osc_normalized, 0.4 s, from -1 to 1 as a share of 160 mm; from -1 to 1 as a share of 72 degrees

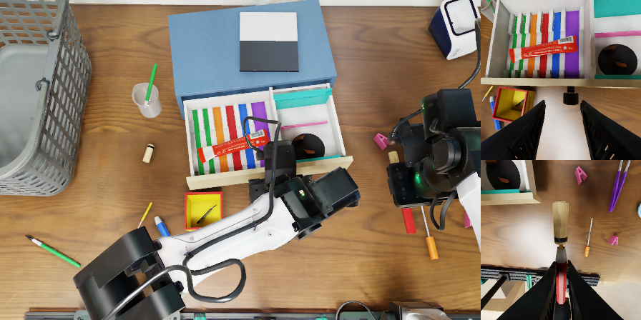R 227 -241 190, 8 0 -100, 14 -99 1, 14. L 257 -16 116, 51 17 -84, 15 -98 -10, 50. Camera 33 39 898, 33 0 -94, 0 -100 0

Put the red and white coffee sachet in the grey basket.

[0.000, 0.000, 0.000, 0.000, 0.000, 0.000, 1.00, 0.366, 0.122, 0.164, -0.032, 0.096, 0.002, -0.04]
